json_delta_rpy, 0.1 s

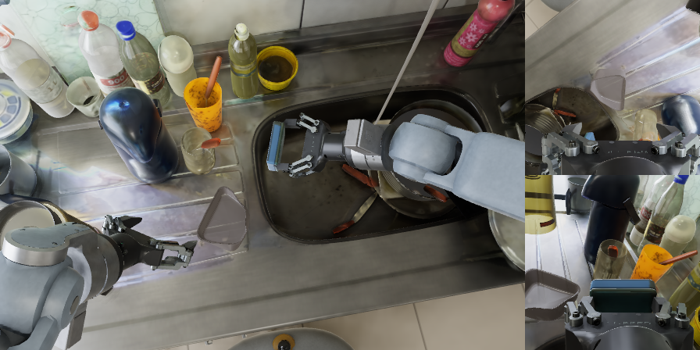R 526 -22 307, 39 70 -60, 92 -33 21, 73. L 369 180 394, 35 -34 -87, 52 84 -12, 103. Camera 195 53 1112, 32 -5 -95, -16 -99 0

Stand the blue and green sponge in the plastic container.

{"right": {"position": {"x": -11.9, "y": 13.6, "z": -1.4}, "rotation": {"roll": 0.8, "pitch": 1.5, "yaw": -1.1}, "grip": 0.31}, "left": {"grip": 1.00}}
